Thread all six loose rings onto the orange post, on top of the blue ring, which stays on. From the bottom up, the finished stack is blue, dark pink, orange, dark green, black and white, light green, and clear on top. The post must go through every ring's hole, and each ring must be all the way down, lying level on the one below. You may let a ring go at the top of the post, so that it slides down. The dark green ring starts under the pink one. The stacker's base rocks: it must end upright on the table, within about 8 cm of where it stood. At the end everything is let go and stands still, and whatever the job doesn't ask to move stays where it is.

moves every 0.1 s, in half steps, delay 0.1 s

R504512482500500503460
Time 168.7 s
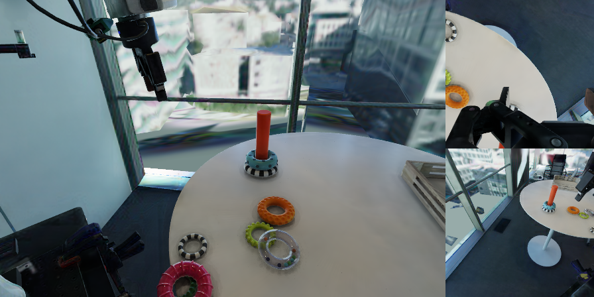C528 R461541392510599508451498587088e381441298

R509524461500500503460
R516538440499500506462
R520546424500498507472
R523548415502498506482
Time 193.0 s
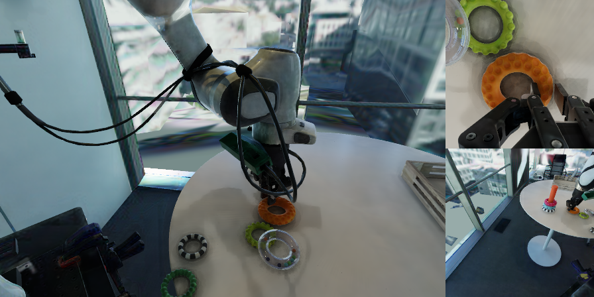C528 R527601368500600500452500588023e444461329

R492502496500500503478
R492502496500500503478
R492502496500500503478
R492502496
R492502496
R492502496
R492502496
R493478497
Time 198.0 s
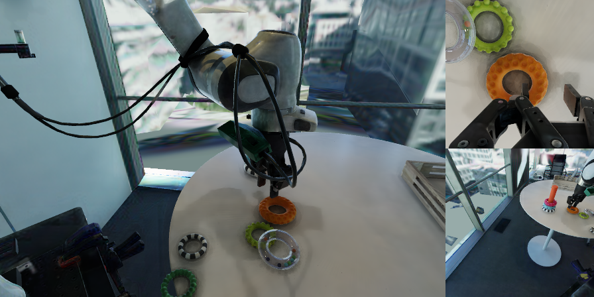C528 R526595368500600501452499588046e440458328

R511546502
R512526503
R513514505
R513510505
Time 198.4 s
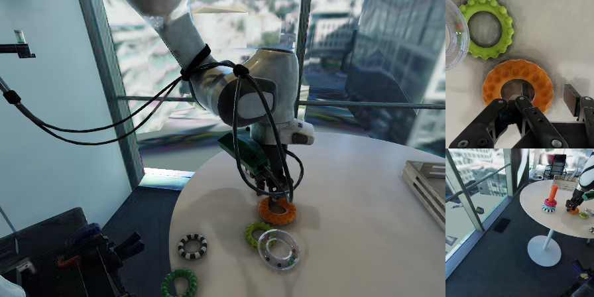C528 R526601368500600500452500588046e443461329

R513510505
R513510505
R513510505
R511510505501496502460
R507508503501498502460
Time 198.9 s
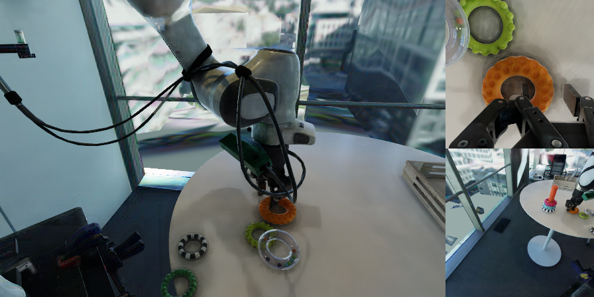C528 R527601368500600501451499587044e444461329

R503504500500498503460
R500500500498500501468
R497498500498500501475
R494498499498500501475
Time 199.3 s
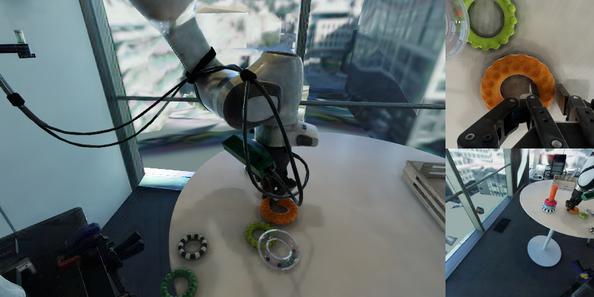C528 R528602369500600501450499587026e445462329

R494498499498500501475
R494498499
R494498499
R494498499
R494498499
R496476501
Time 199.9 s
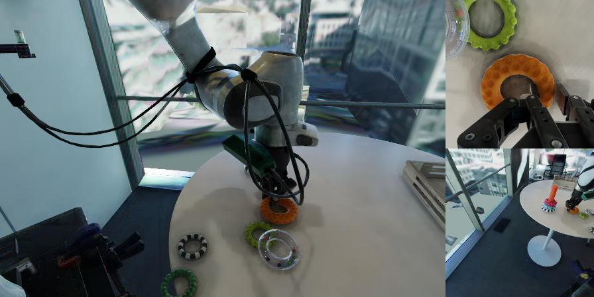C528 R528602369499600501450499586026e445462329

R496452501
R497406510
R497366517
R495340531
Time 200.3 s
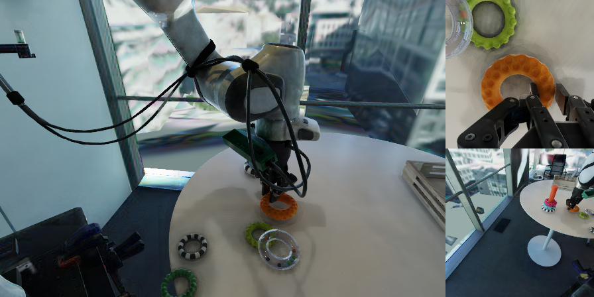C528 R528597369498600500449499586026e443460328

R492330540
R489336550
R488346555
R491354560
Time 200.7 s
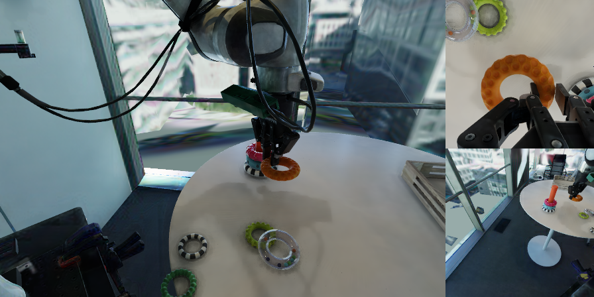C528 R528573375499600500449499586026e434453325

R494358563
R495372580
R496384594
R497424603
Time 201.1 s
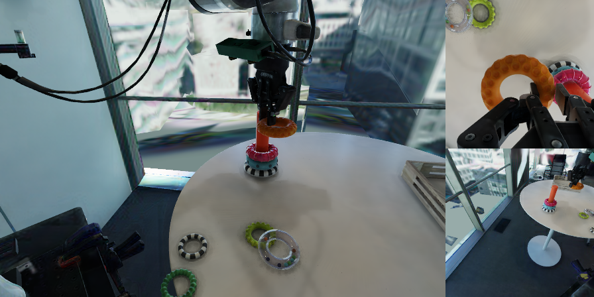C528 R526552385499600500449499586026e429450324

R499456606
R503486601
R510502579
R514512568
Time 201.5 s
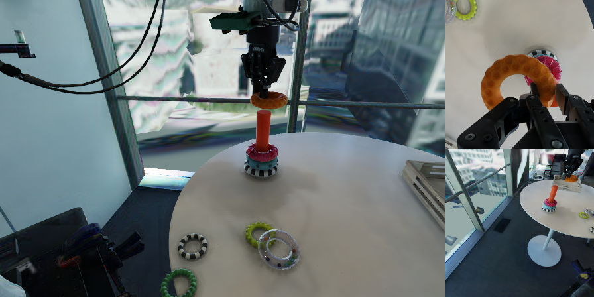C528 R524543400499600500449499586026e429451328

R516510560
R512508555
R510506552
R508504546
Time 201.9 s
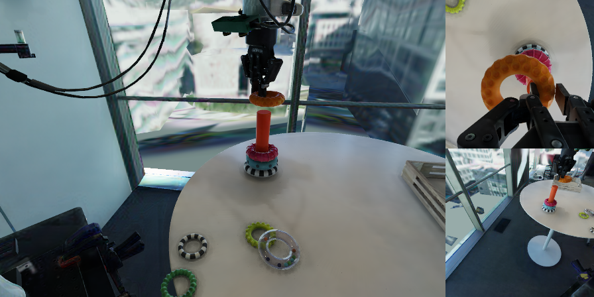C528 R524544407499600500450499586026e432455332

R509502540
R508502536
R506502533
R506502533
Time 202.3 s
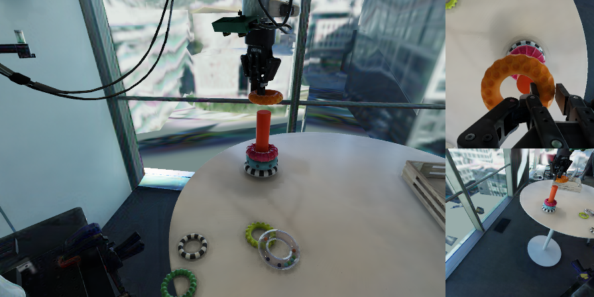C528 R524545412499600500450500586026e434457334

R505504531
R506502525
R507502520
R506502515
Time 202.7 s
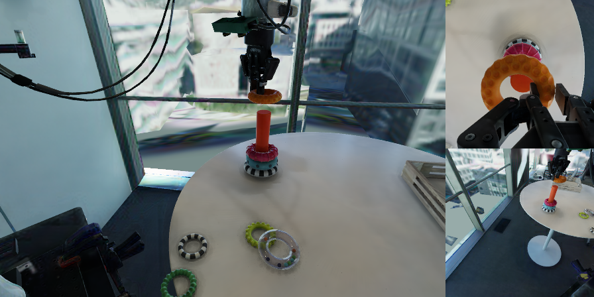C528 R524545414499600500450500586026e434458336

R505502514
R505502514
R504500512
R505500511
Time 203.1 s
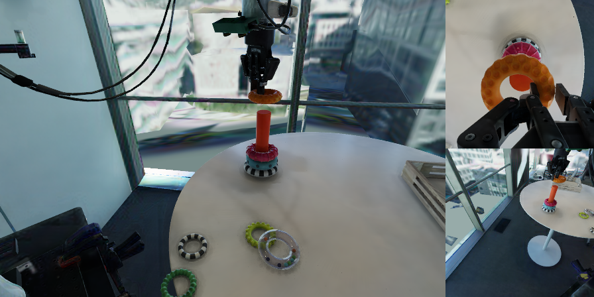C528 R524545415499600500450500587026e435458336

R503502508
R502502503
hold
hold
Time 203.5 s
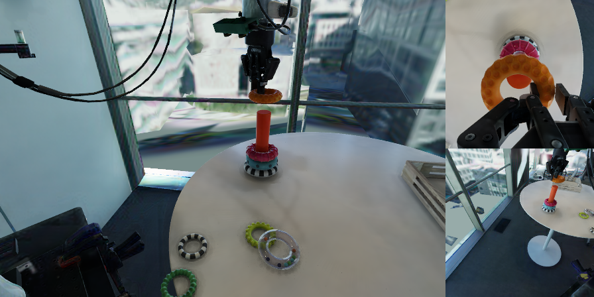C528 R525545416499600500450499587026e435459337

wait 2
R499516498
R497534500
R497546500
R498550501
R498540501
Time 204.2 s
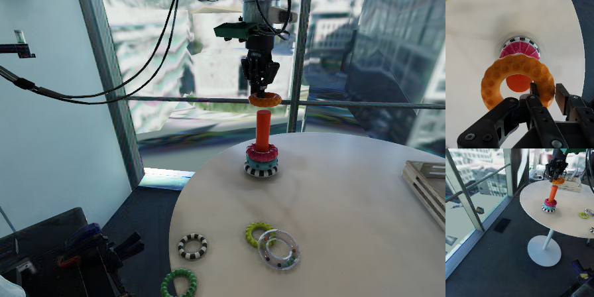C528 R525549416498600499450500587026e436460338

R498528501
R498514501
R500506500
hold
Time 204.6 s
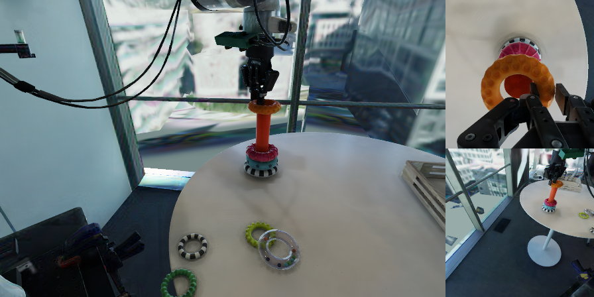C528 R525553416498600499450500587026e437461338

hold
hold
hold
R496510498
R495516496
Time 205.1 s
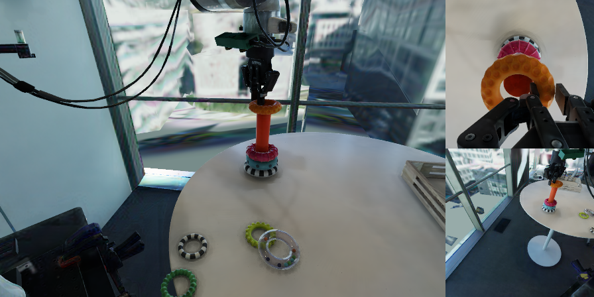C528 R525553417499600500450499587026e437461338

R494516495
R495514496
R495508496
R498504497
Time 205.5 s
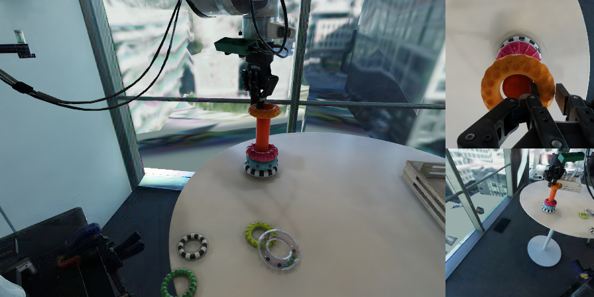C528 R525556417499600500450499587026e437461338

R499500498500500500514
R498500497500500500512
R498500497500500500512
R498500497500500500505
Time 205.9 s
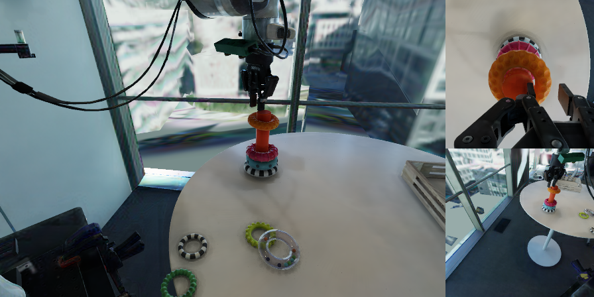C528 R525556416499600500450499587035e437461338

hold
hold
hold
hold
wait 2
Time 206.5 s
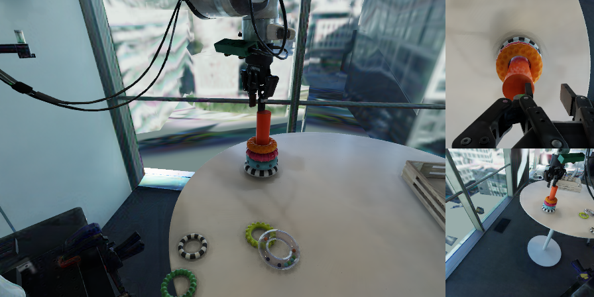C528 R525557416499600500450499587038e437461338

hold
R500468500
R500438500
R487438472500500500540
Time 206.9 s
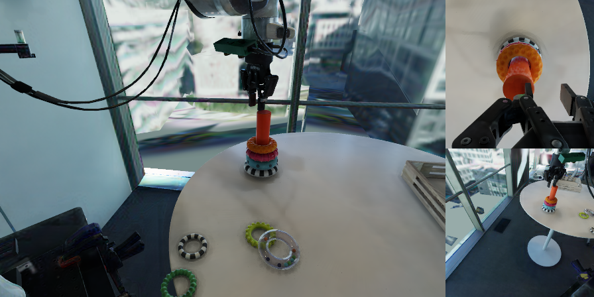C528 R525555416500600501450499587038e436460338

R473448445500500503540
R470468438500500503540
R460488420498500504530
R456498414500498503522
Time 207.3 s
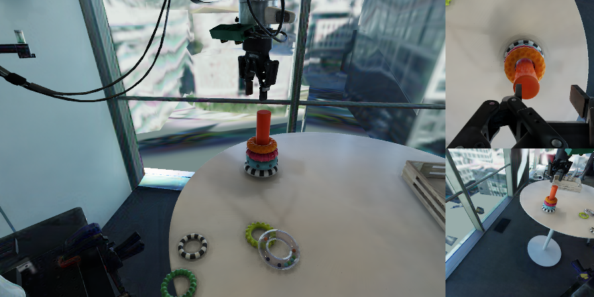C528 R523548411501600501451500587064e432455333

R452504409500496503512
R462502433
R461506432
R460510430
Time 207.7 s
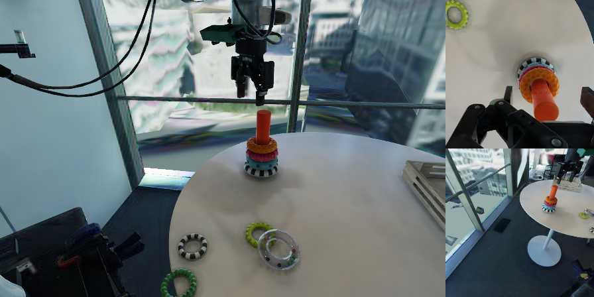C528 R517548399500600499452501588081e426450327

R458516420
R467512440
R466516438
R466520438506496501500
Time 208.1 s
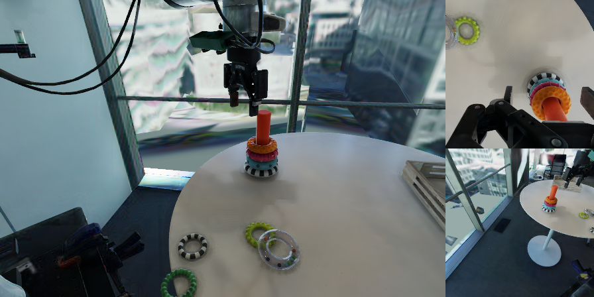C528 R512551389500600498452501587081e420446322

R462528429506496501500
R472520447506498501500
R471522445506498501500
R469524443506498501500
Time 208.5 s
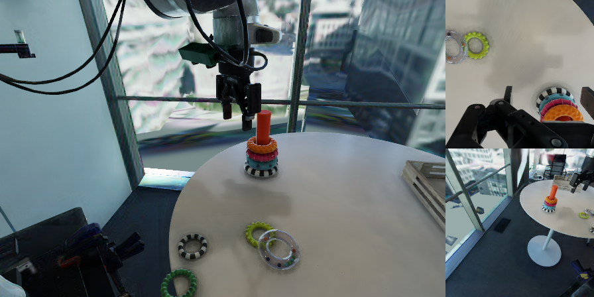C528 R507556379500600498451501587081e415444317

R465532434506496501500
R474522453506496501500
R473522448506496501500
R472524447506498501500
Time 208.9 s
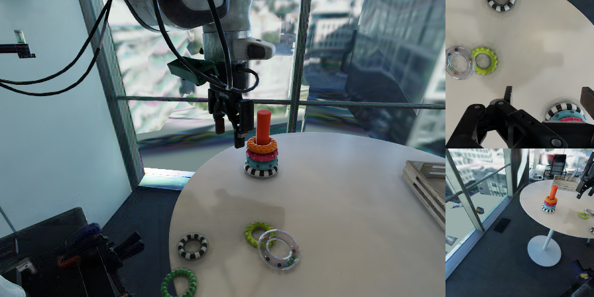C528 R503561370500600498451501587081e411442314

R469530436
R478520452
R477522447
R476522446504496499500
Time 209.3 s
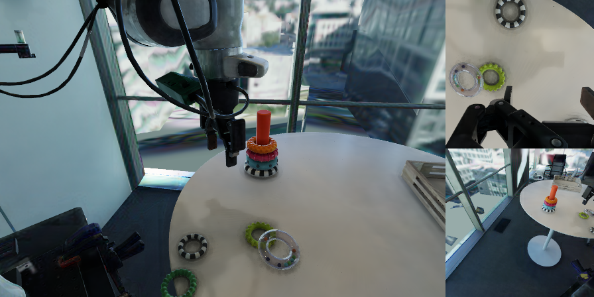C528 R498567361499600498451501587081e408441311

R472528437504496499500
R480518451
R479520446
R481522442
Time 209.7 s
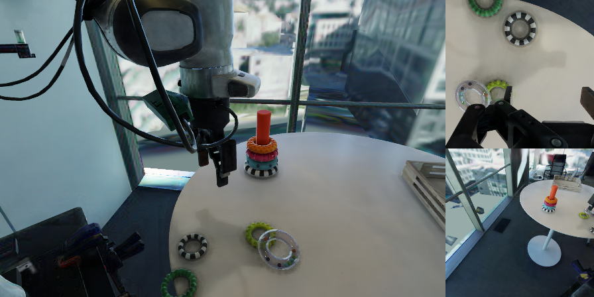C528 R493572352499600499451500587081e405441308

R477528430
R486518446
R485518444
R484520440
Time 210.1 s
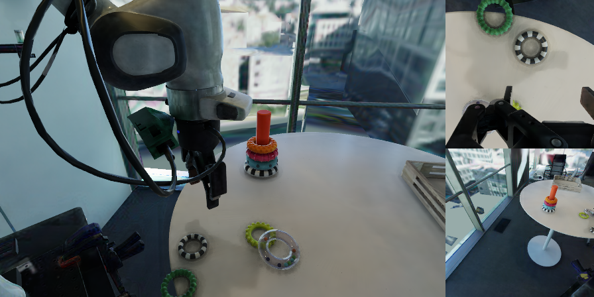C528 R489578344498600500451500587081e403440306

R480526431
R488518445
R485520442
R486522439
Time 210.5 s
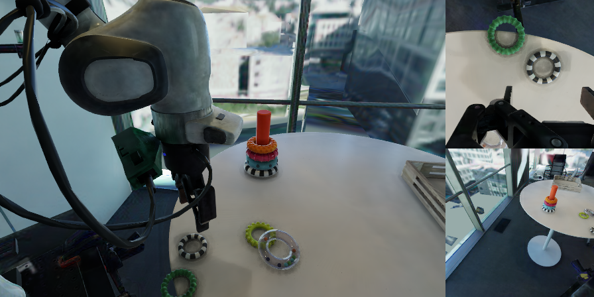C528 R484583335498600500451499587081e402440304

R484524433
R489518444
R493514449
R499510457
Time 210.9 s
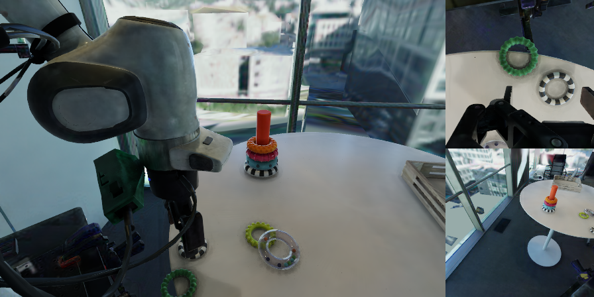C528 R480588326498600500451499587081e401440302

R501508460
R503506463
R506504467
R509500471
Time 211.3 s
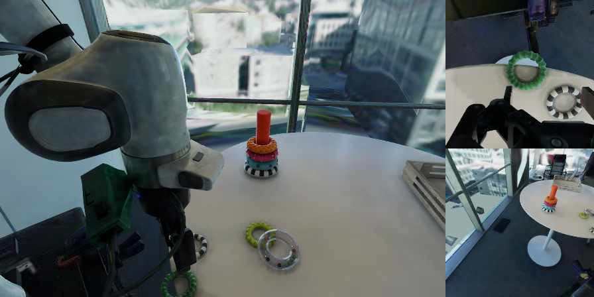C528 R477591322498600500451499587081e402440302

R510500473
R511500475
R511500475
R511500475
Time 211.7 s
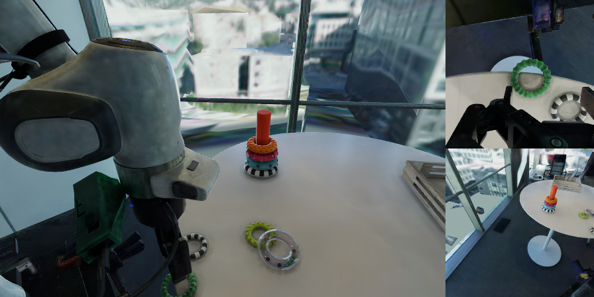C528 R475592319498600500451499587081e402440301

R515498480
R517496483
R520494486
R521492488
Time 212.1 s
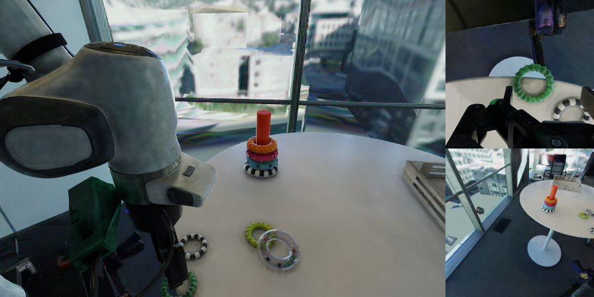C528 R474593317499600500451499587081e402440301

R521492488
R520494490
R517494493
R510496497
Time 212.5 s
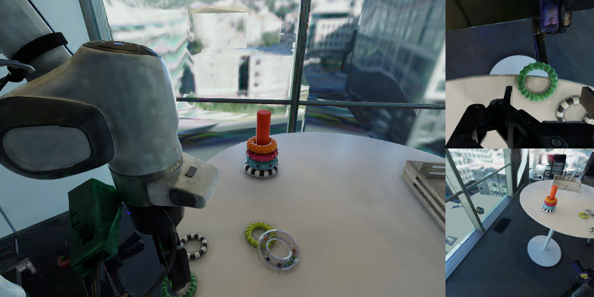C528 R476593316500600501450499587081e402440301

R504500499
hold
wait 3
R500532503
R503560505
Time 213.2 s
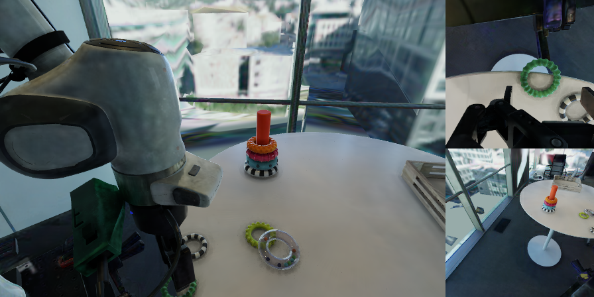C528 R477592316500600501450499587081e403440301

R506576505
R506584505
R506568505
R508550504
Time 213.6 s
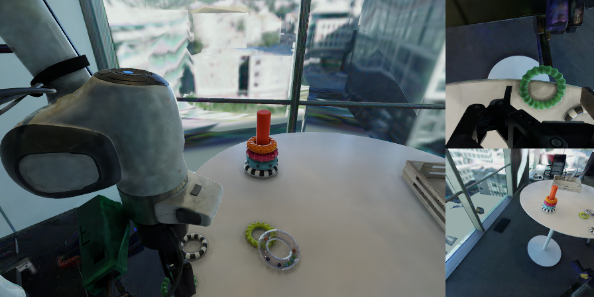C528 R476601316499600501449499586081e413442305

R510528507
R510512510
R508504511
R505500511
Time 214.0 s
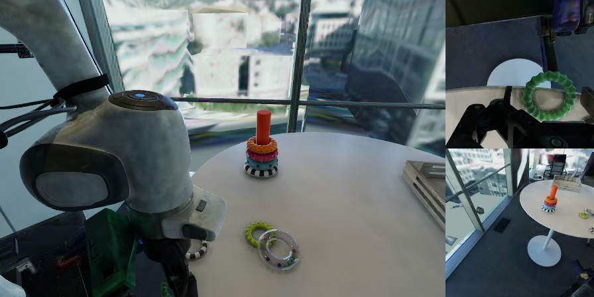C528 R477606315498600499449499586081e420444309

R504500512
R503500510
R500500510503502498460
R497500507502502499460
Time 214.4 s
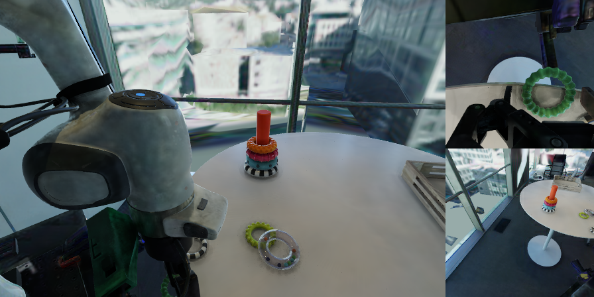C528 R478606316499600500450499586079e420444309

R497500502500502500460
R496500498500500500460
R496500498500500500460
R496500498500500500460
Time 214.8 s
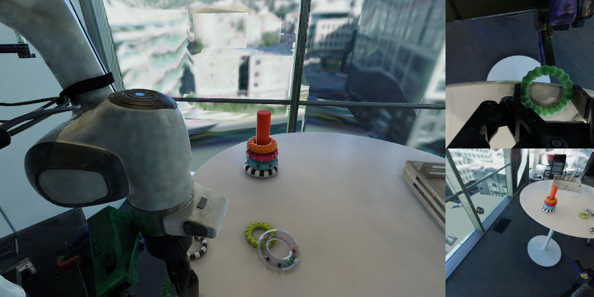C528 R478606317499600501450499587062e421444309

R496500498500500500460
R496500498
R496500498
R496500498
R496500498
R497478500
R498454501
R510414520
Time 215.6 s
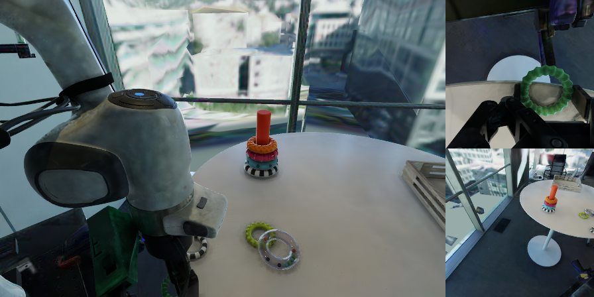C528 R478605317499600501449499586062e419444309

R518376539
R536364570
R548366591
R546392592
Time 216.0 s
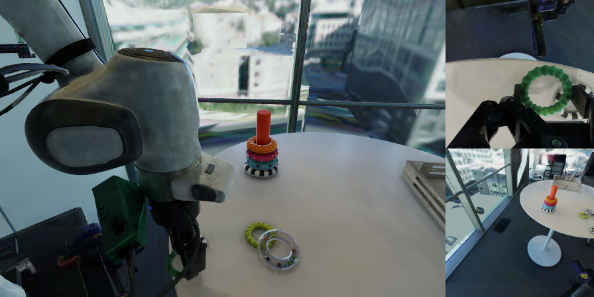C528 R482593323499600501449498586062e408441304

R543418585
R541438574
R530460550495504503490
R533462550496506505490
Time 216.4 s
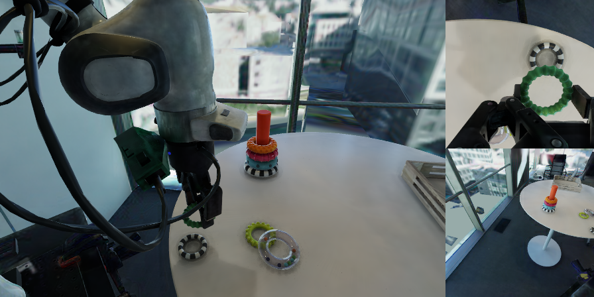C528 R488580337501600502448499586062e402440303

R537462555496506505490
R543458567496504505490
R535466556498504504490
R536466558498504504490
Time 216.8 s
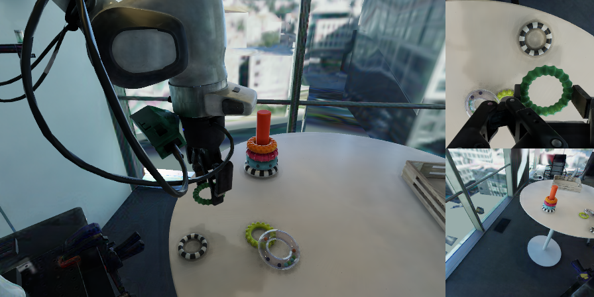C528 R493575346501600502448499586062e403440305

R537466559496506505490
R543460567496506505490
R536466553496506505490
R538466557496504505490
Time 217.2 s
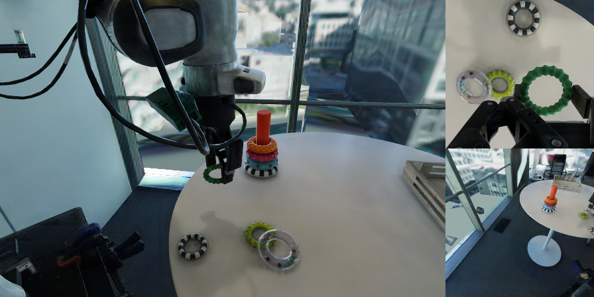C528 R498569355502600502448499586062e406441308

R540464560497504507490
R546460568497504507490
R538466554496506505490
R539466555496506505490
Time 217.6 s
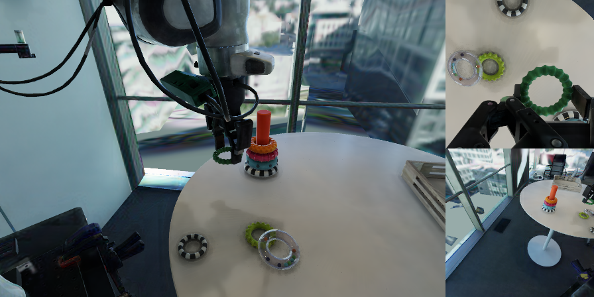C528 R503564364501600502448499585062e410442311

R540466560496506505490
R545460566496506505490
R538466554496504505490
R539466555496504505490
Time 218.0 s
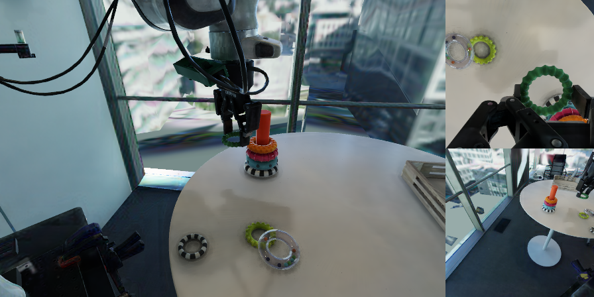C528 R508559373501600502448499586062e414443315

R542464559496506505490
R546458568496506505490
R538466554496506505490
R541466557496506505490
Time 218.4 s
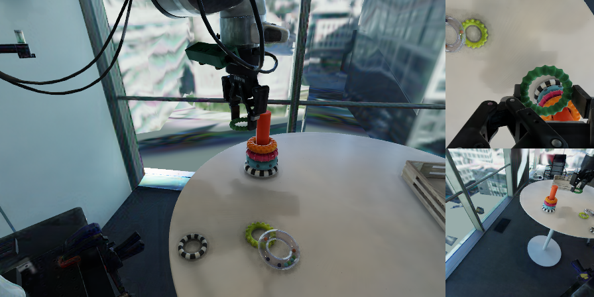C528 R513554383501600502448499585062e418445319

R545466559496506505490
R550462567496506505490
R543470553496506505490
R545476559495506503490
